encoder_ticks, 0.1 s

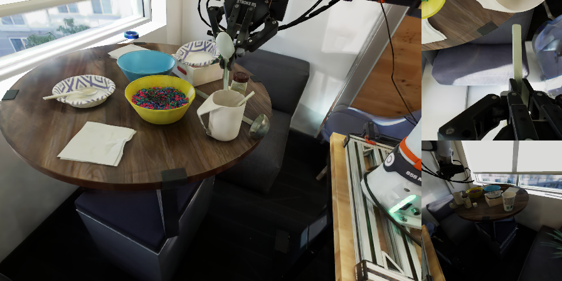R joints 34 -18 -31 -136 39 120 -107, 459 157 208, 1 67 -74, -100 1 0, 11. Camera 352 534 364, 22 -71 -66, -92 -38 10
2437,1844,1692,495,2489,3411,830,11

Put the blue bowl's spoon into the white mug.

2440,1866,1669,507,2501,3382,788,0
